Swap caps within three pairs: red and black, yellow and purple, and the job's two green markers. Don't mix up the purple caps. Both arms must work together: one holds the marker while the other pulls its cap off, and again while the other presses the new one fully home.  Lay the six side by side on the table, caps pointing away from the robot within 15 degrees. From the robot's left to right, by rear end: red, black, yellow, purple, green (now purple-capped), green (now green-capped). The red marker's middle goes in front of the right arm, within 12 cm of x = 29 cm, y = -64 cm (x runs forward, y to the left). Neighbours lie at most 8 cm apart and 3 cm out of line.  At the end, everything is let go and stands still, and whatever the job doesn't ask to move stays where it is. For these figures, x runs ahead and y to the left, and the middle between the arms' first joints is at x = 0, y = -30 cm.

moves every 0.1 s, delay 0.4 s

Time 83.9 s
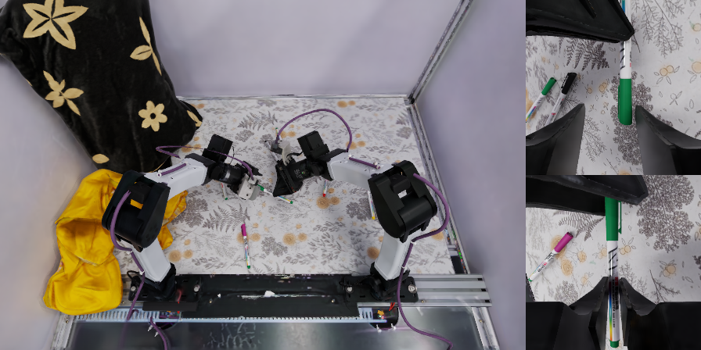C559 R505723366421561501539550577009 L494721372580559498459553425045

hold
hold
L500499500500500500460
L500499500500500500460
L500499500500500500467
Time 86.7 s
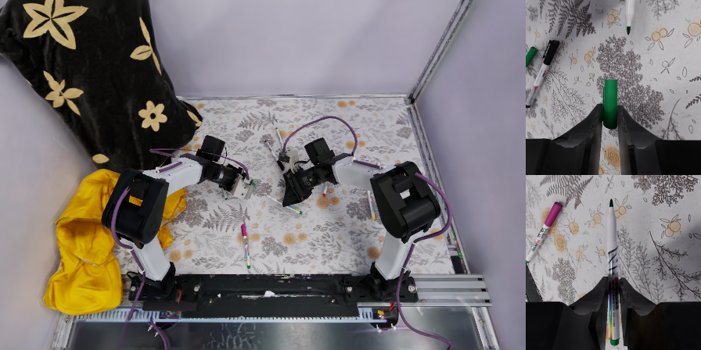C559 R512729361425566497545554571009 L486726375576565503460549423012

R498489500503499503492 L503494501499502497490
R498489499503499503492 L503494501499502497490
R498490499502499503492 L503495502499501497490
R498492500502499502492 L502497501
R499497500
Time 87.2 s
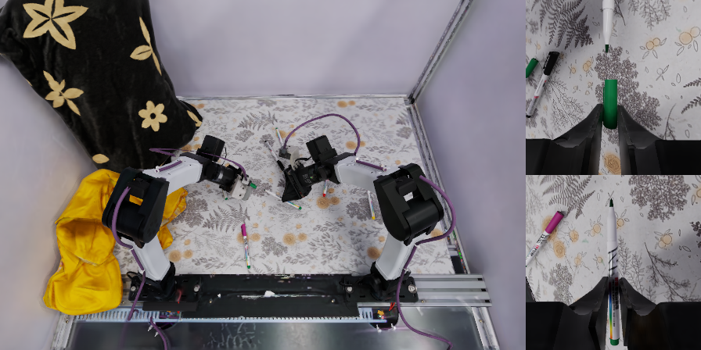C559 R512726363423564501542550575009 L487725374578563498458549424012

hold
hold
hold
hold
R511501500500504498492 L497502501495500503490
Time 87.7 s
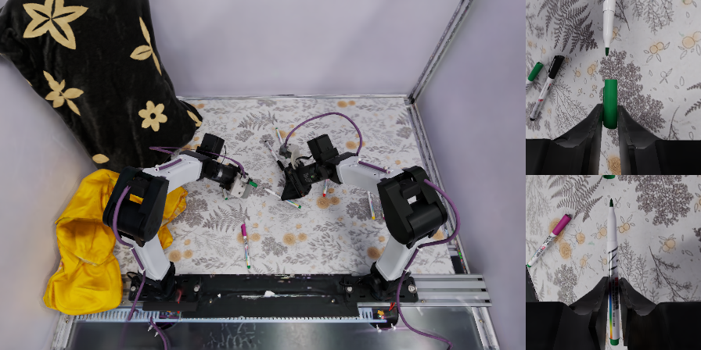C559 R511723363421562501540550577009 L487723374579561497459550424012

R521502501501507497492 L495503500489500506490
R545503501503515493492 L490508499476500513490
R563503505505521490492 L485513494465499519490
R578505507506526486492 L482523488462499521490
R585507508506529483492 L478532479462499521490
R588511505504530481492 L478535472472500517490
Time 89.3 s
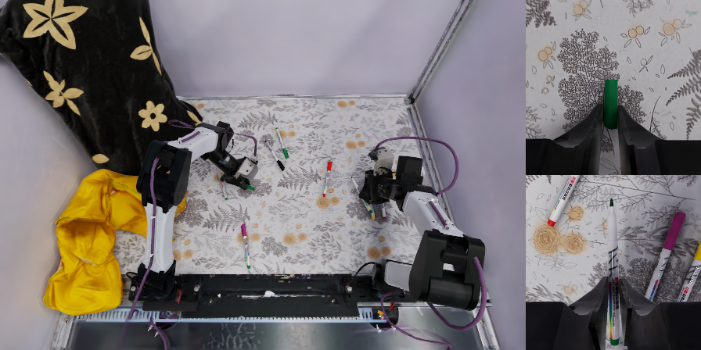C559 R579725365469575559595517527009 L485734376566568468454503411012

R522531502499506493492 L496507495
R513526503499503495492 L498503498
R510520505500503495492
R509512505500503496492
R509508504500503496492
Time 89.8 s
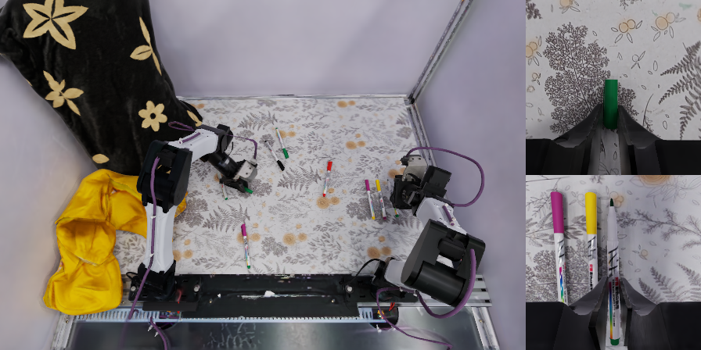C559 R602731364496576565600504502009 L483737374564569467453501412012

R507505502499503497492
R506506500498503497492
R505507499497503498492
R504508498497502498492
R503507498498502499492
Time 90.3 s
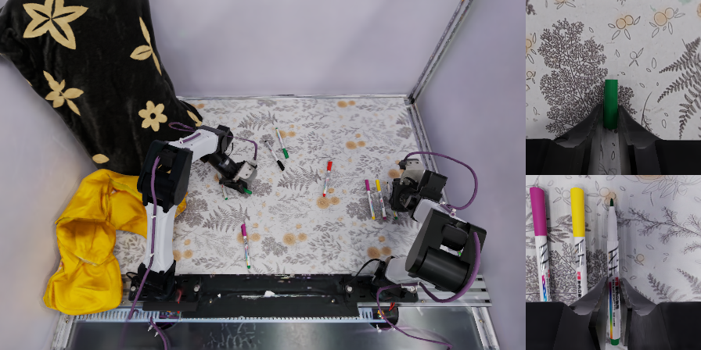C559 R604736365498575566600502502009 L482737374563570466453500412012

R501504499
hold
hold
hold
hold
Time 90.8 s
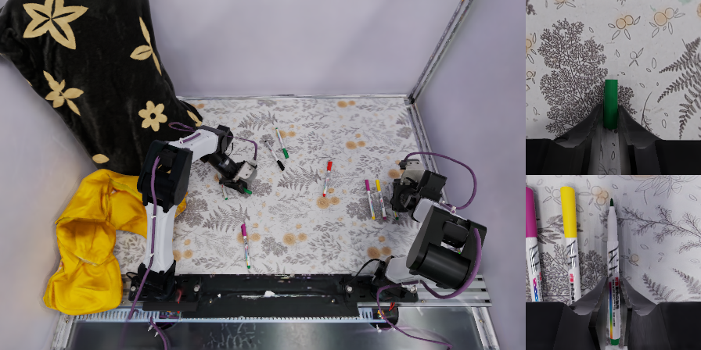C559 R605737365500576565600500500009 L482737374563570466453500412012

hold
R499500500499500501520 L501499499500500500517
R499500500499500501520 L501499500500500500517
R499500500500500501518 L501499500500500500516
hold
hold
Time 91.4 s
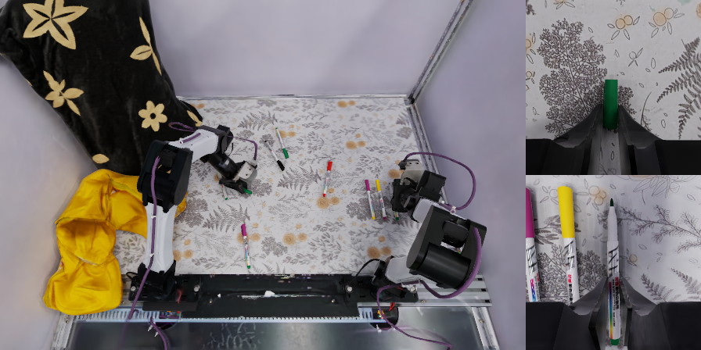C559 R606737365501576565600499499010 L482737374563570466453500412012

hold
hold
R500485500 L500485501
R500470500 L500470501
R500456501 L500456502
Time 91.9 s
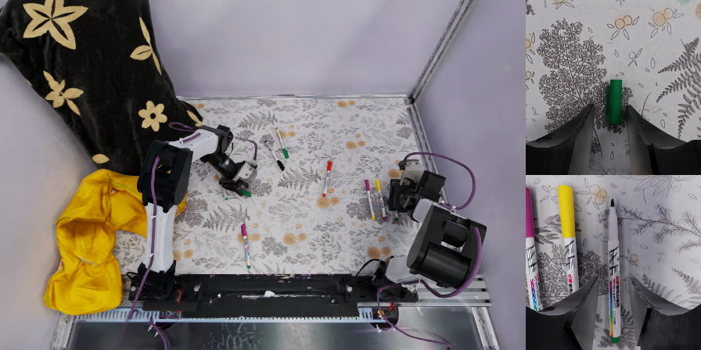C559 R605737365501576565600499499028 L482737374563570466453500412028

R502446504 L502444505503500499500
R490463497500499500508 L498449503504495498508
R477483488497499502508 L493458500504490499508
R453499478496498503506 L484466496503481499506
R439503472497499502500 L476472494502473499500
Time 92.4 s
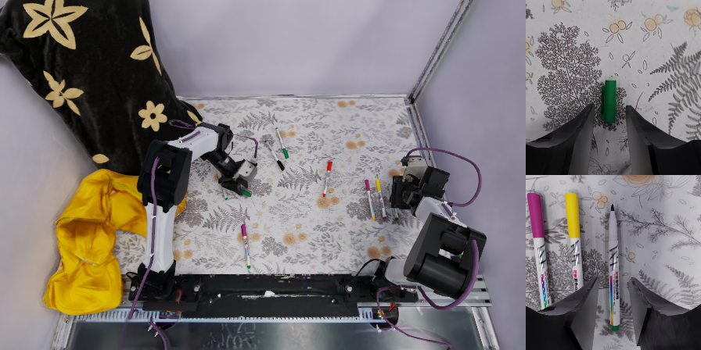C559 R606730366501575566600499499028 L482733373562569464453496412028

R428505467497500501500 L478476499503473499500
R428503467498502501500 L485477507505476498500
R431503469498505501500 L495483513506484498500
R436506469497508500500 L499491512505490498500
R439507470498510499500 L501495511504494499500
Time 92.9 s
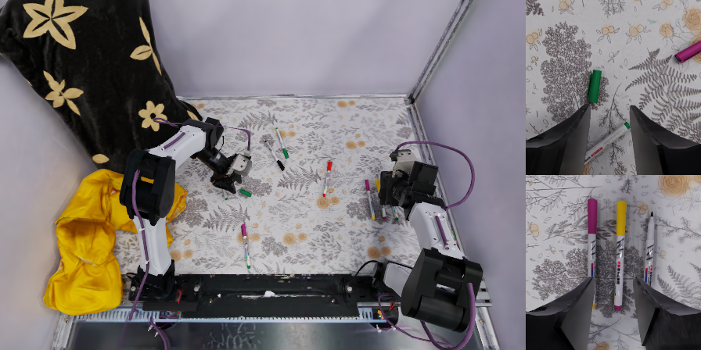C559 R590722363496574568600499507036 L476722369566570474468495405035

R442506472499512499500 L500495510505497499500
R443502477502514498500 L500495509505498499500
R442497482503514499500 L500495508505498499500
R438491488506514500500 L500495507505498499500
R436488489508513502500 L499495505504499499500
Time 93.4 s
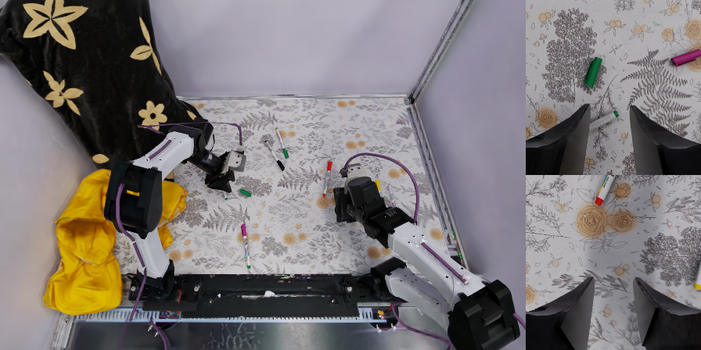C559 R555722350484574565598502521036 L474718369569570485483495402035

R434487489509511502500 L499496504
R432489488509509502500 L499499502
R433491488508508501500
R433491487508507501500
R437498487507506500500
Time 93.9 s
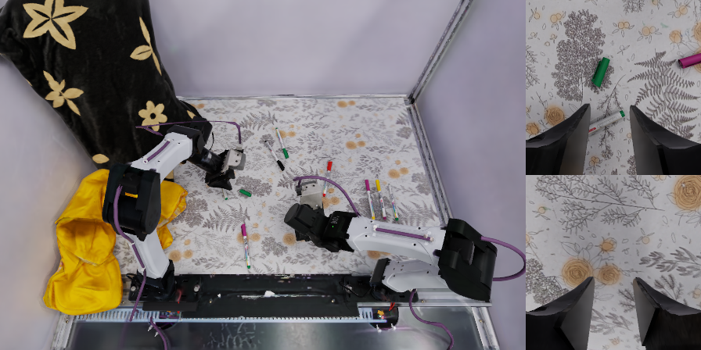C559 R525724338487577562598500521036 L474717371570570489485499401035

R440505488507505499500
R460513493506505497500
R477517499506505497500
R496509505506504497500
R503499508507504497500
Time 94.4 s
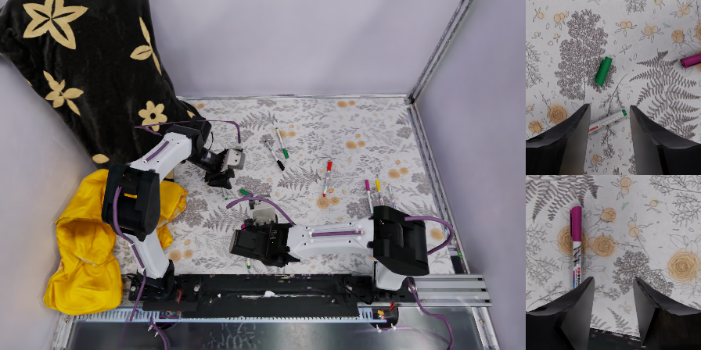C559 R493724329485575565598503520036 L474716371571570490485500401035

R503492509507503499500
R503491509507502498500
R504493508506502498500
R504493508506501498500
R503494507505501498500
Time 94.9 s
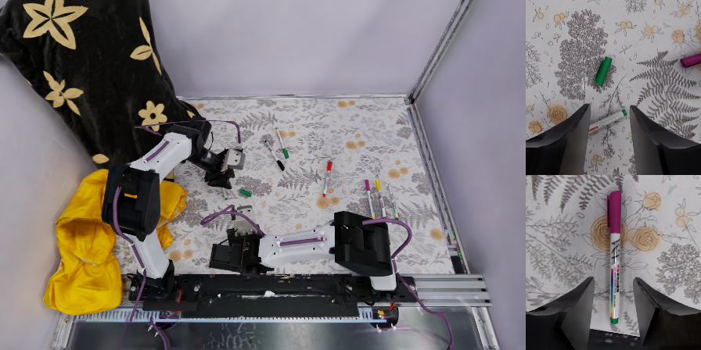C559 R484731325487575565598502517036 L474716371571570490485500401035

R503495505504501498500
R502497503503500498500
R501499501
R501501500
R501502499
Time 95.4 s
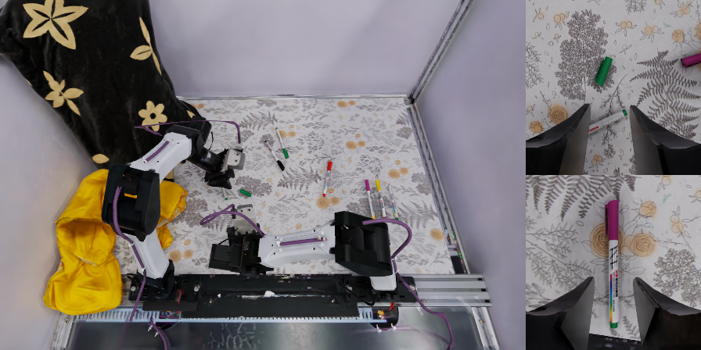C559 R484730327488572568599501516036 L474716371571570490485500401035

R500502499
R500502500
hold
hold
hold
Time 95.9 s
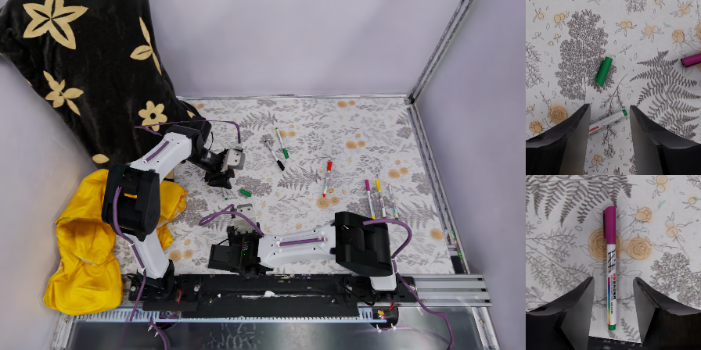C559 R484729328489571570599499516036 L474716371571570490485500401035

hold
R499510499
R498519499
R498524499
R499525499
R501521498
R500516498
R500510498
R500507499
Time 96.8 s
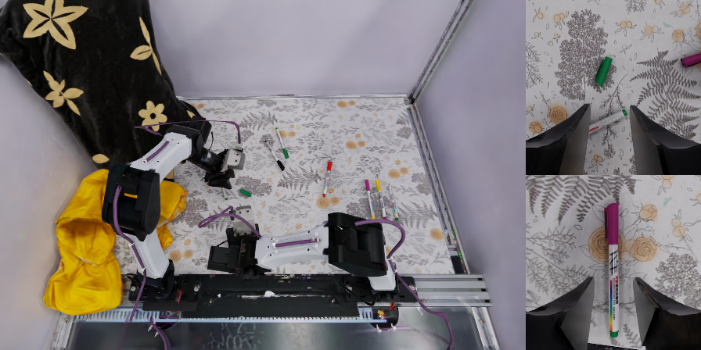C559 R484733328490571570599499516036 L474716371571570489485500401035

R501505499
R503505499
R503505498
R503505498
R503505499
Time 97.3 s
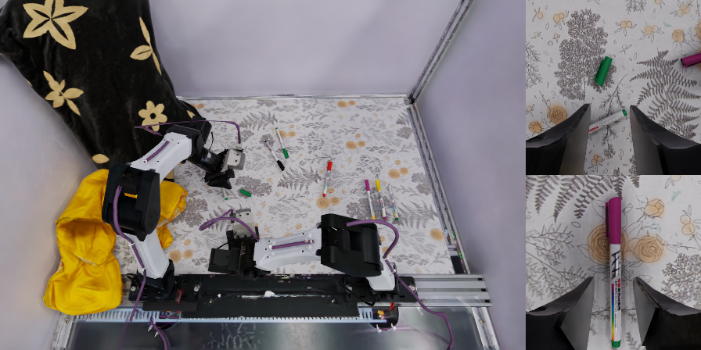C559 R483737328489571570599499516036 L474717371570570489485500401035

R502503499
R501502499
hold
hold
hold
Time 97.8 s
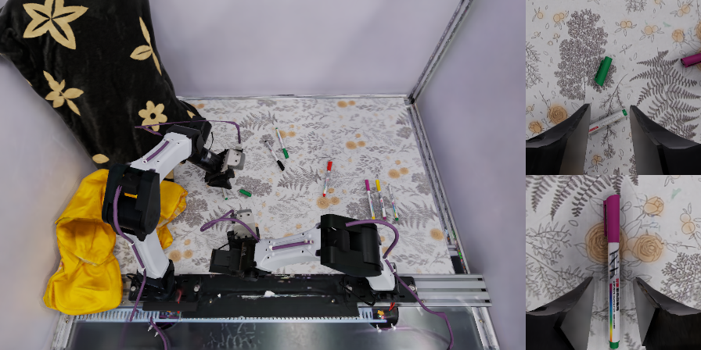C559 R484738327489571570599499516036 L474717371570570489485500401035

R500500500499501500464
R500500500499501500464
R500500500499500500478
R500500499499500500492
R500500500499500500492
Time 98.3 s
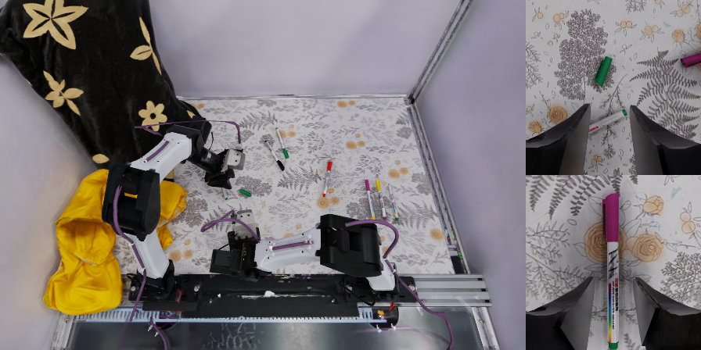C559 R484738327489571570599499516030 L474717371570570489485500401035

R500500500499500500492
R500484500
R500468500
R499453500
R497439500
R502447510499495506492
R510463518497490508492
R524481537493477512492
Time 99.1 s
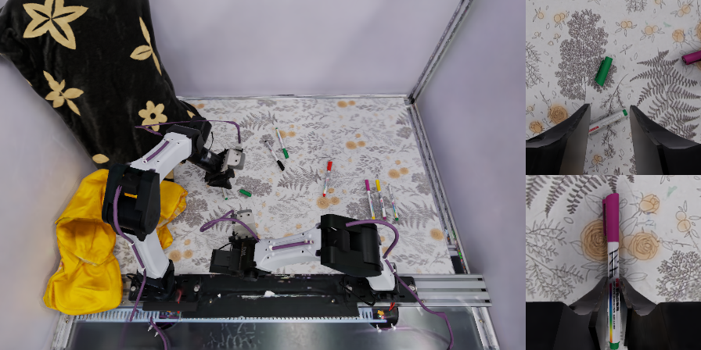C559 R485737327491572569599497516009 L474716371570570489485500401035

R528491554490466516492
R524490565488455524492
R510481567489446531492
R500477562491439535492 L506500499505504498511
R498477555493435536492 L511500499511507497511
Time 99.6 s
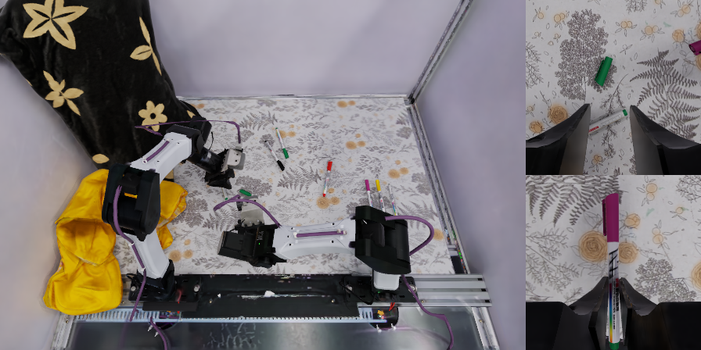C559 R492727333482576563597503524010 L474716371570570489485500401035

R495480537497442532492 L522499496524516492508
R491480526499450528492 L532499493535524489500
R489478507502463522492 L538496494540526486500
R487478495503474516492 L541491501542526484500
R488481490503483511492 L537497508532519486500
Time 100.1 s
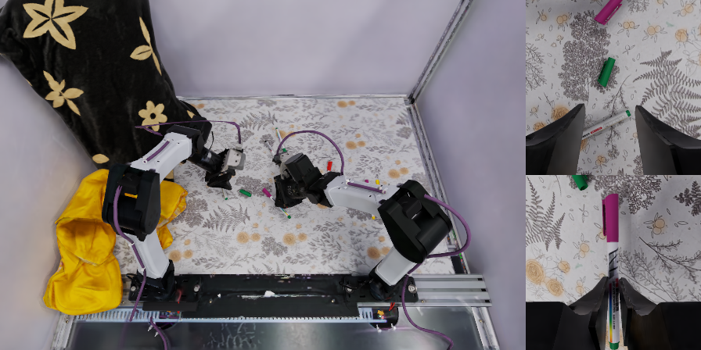C559 R508729362443577529576536554010 L475717372571570490482504402045

R491484494503489508492 L534504509522512489500
R492485499504493507492 L530508509513507492500
R492485501504494507492 L526515506507504494500
R493487502503496506492 L517515501503502496500
R495489503503497504492 L509510498501501497500
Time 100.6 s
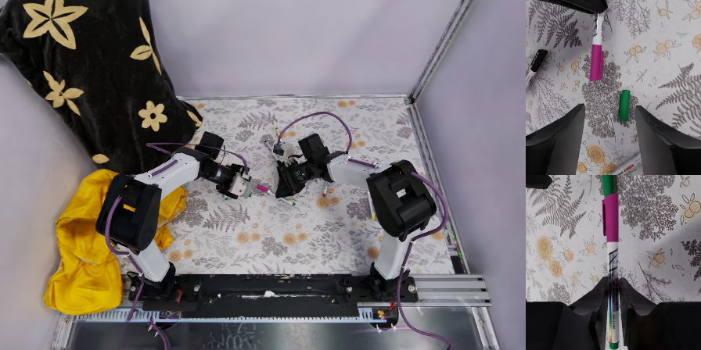C559 R507727367425566505548549573010 L486720369575565495460540418046

R497492503502499503492 L504504497
R499495503 L502502497
R500498502 L502503496
R500498502 L501503495
R500498502 L501504495
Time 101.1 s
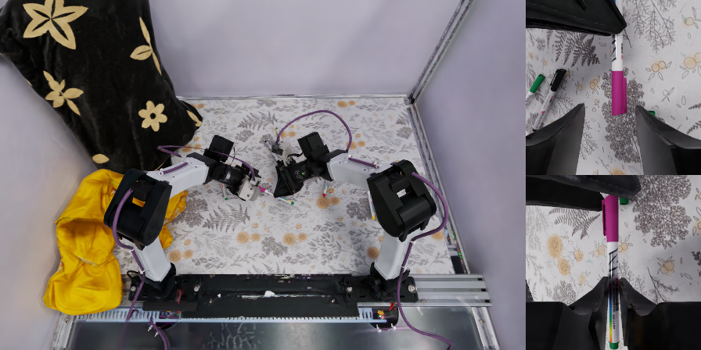C559 R505724366421562501541550576010 L493723372578562497458550424046

R501499502 L501503495
R501499501 L502500497
L502498498
L502498498
L501499498
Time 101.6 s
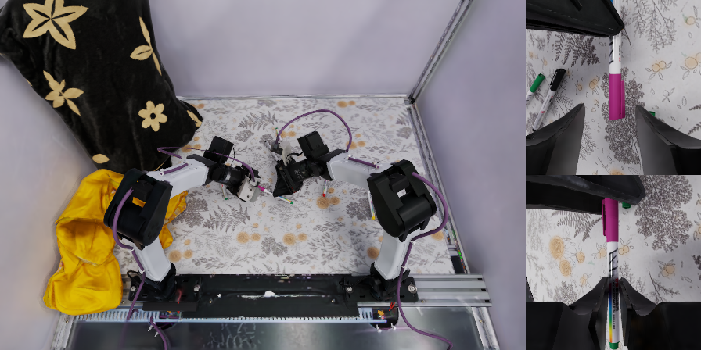C559 R505724366421561501540550577009 L493724372578562498458550424046

hold
hold
hold
R501502500
R501502500
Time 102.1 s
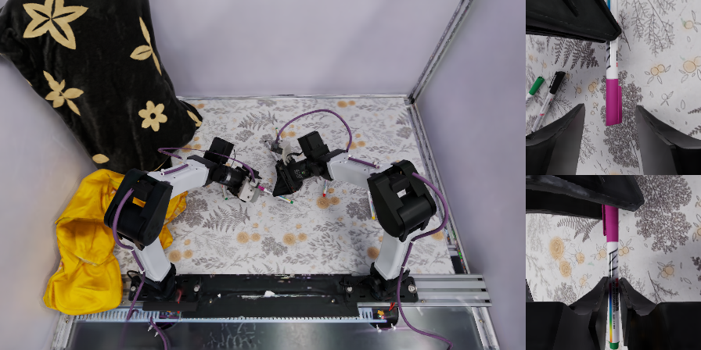C559 R505724366420561502540550577009 L493724371579561497459550424046

R501502499
R501502499 L499499500500499500460
R501502499 L499499500500500500460
R501502500 L500499500500500500467
R501502500 L500498501501500500488
R501502499 L500498501500500500488
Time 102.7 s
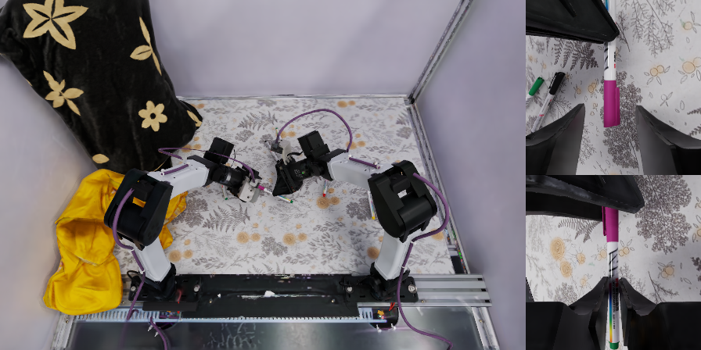C559 R505723367420560502540550577009 L493724371579561497459550424039

R501502499 L500498501501500500488
R504505496498500498492 L496499504501498501490
R508508493496501496492 L493501507502497502490
R512512489494501495492 L488502511502496503490
R515516484491502493492 L485503513503495505490
R517517481490502493492 L483503515503494506490
R519519479488502492492 L480504518504493506490
R521520478487502491492 L478504520504492507490
R522521478486502490492 L476504522505491507490
R520520478487502491492 L479503521505493506490
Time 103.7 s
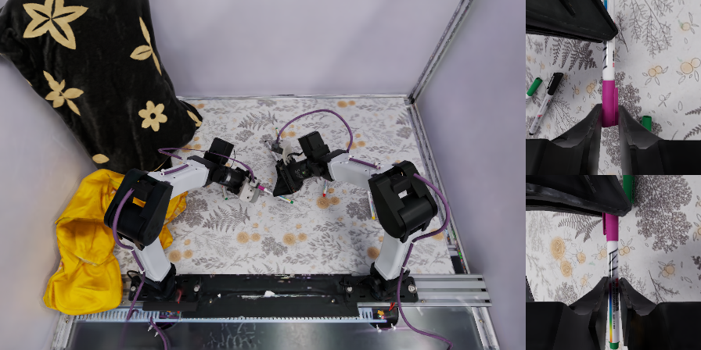C559 R505723366420560502540550577009 L493724371579561497459549424013

R515515481490501493492 L487501516505496505490
R511510487494500496492 L490500513505498504490
R508504491497499498492 L491499511504498503490
R504496498502498501492 L493496507503501500490
R502489504507497504492 L496494504501504498490
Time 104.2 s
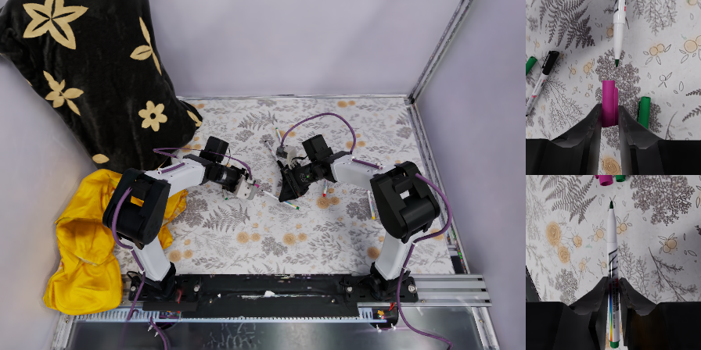C559 R510727362424565499545554571009 L488725374577564502461548421013

R500484508510497506492 L499493500500506496490
R497482510512496508492 L503492497498507495490
R496487507510496507492 L504492499499506496490
R496492503507495505492 L502494501500504497490
R497496500504496504492 L500497503
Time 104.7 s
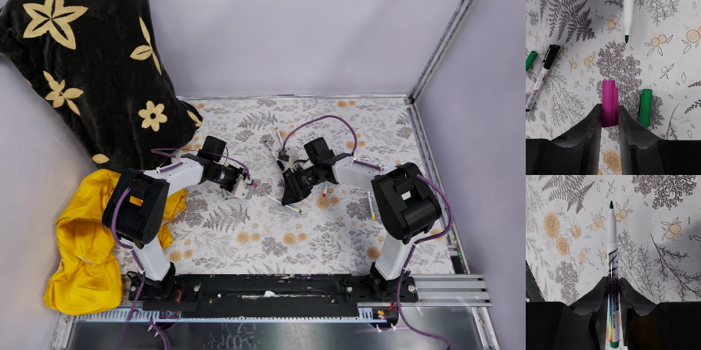C559 R512727361425566499546554570009 L487725375576564502461549422013

R497497499502496503492 L499498504
R497497499502496503492 L499499505
R498497499501496503492 L499499505
R498497499501497503492 L499499505
R498498500 L500500503
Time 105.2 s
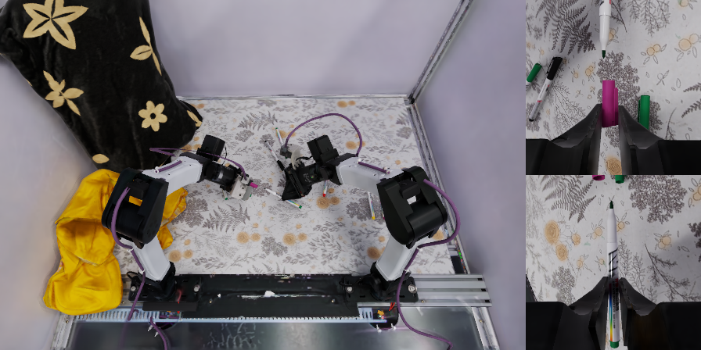C559 R512724363423563504544550575009 L488724373579561497459550424013

L500503501
L500503499
hold
hold
hold
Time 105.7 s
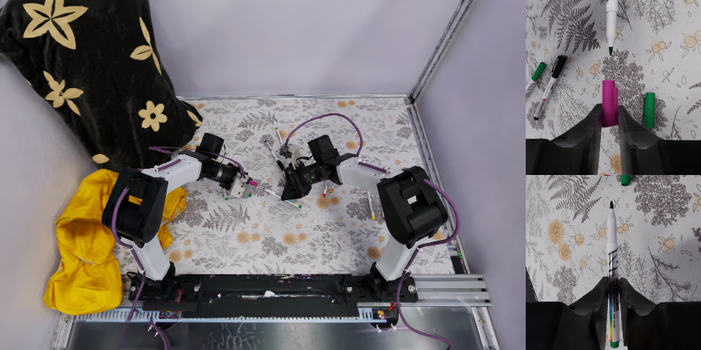C559 R511723363421561502540550577009 L487723374579561497459551424013

hold
L500501504494500503490
L500503508488500506490
L500507517475500513490
L496514518464500519490
L492525511461500521490
L486534497461500521490
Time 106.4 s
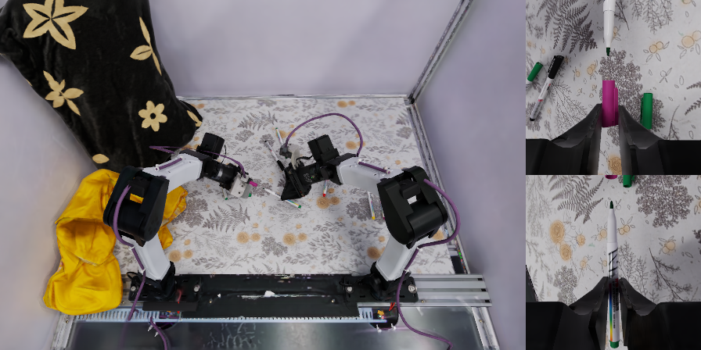C559 R511723363420560502540550577009 L488723375579562496458548423013

L481536479470500518490
L483531476480500513490
L485523478489500509490
L489518486495501506490
L490517488496501506490
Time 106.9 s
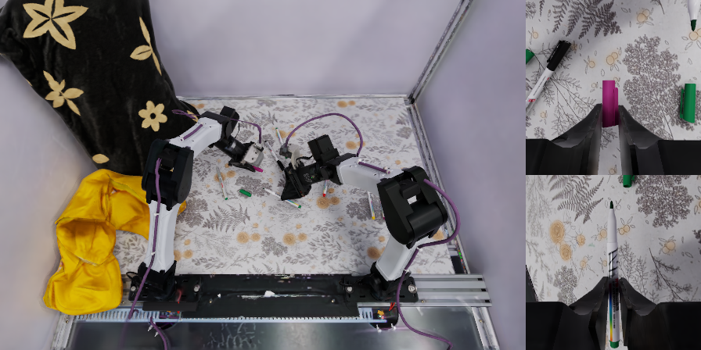C559 R511723363420560502540550577009 L492729389570567475453516413013

L490516490496501506490
L491514491497501505490
L491513491497500505490
L491512491497500505490
L491511491497500505490
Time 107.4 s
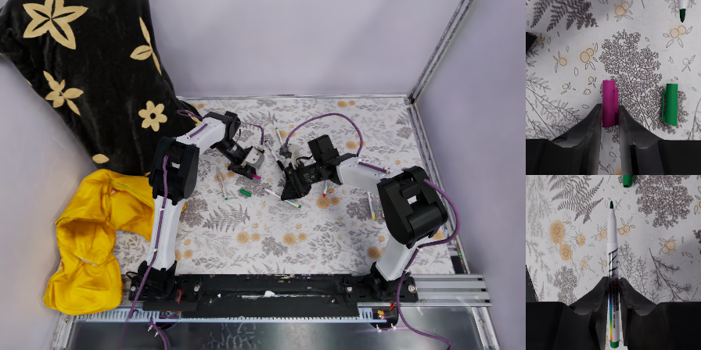C559 R511723363420560502540550577009 L490734386566567468452505412013

L493509493498500504490
L495506496499500503490
L497503498
hold
hold
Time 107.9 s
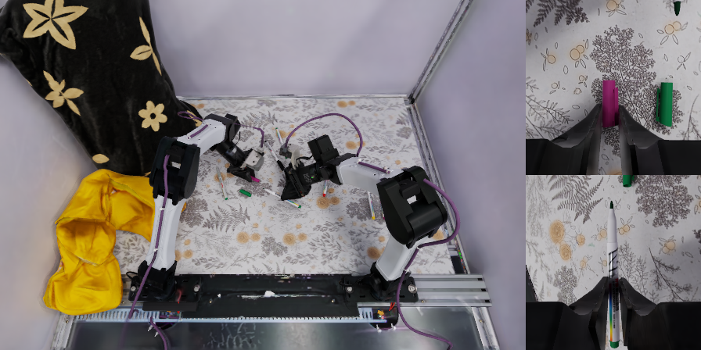C559 R511723363420560502540550577009 L488736384565568466452502412013

hold
hold
L501499500500500500516
L501499500500500500516
L501499500500500500515
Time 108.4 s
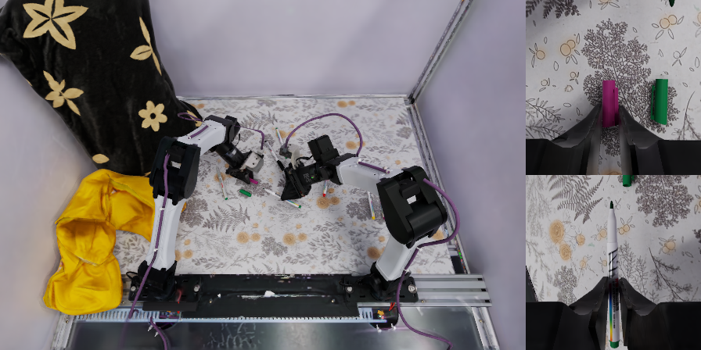C559 R511724363420560502540550577009 L487737383563570465452500412013

hold
hold
hold
hold
L501484501
L501469500
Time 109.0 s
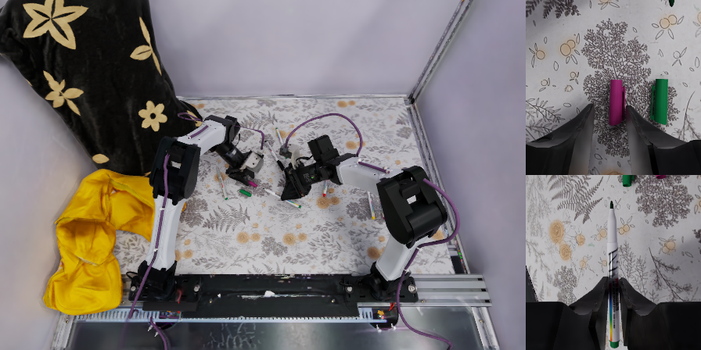C559 R511724363420561502540550577009 L487737383563570465452500412028

L501454501
L501443502
L496456491502501499508
L490472479502501500508
L483498467502501500506
L481519464502502500500
L487527481505502499500
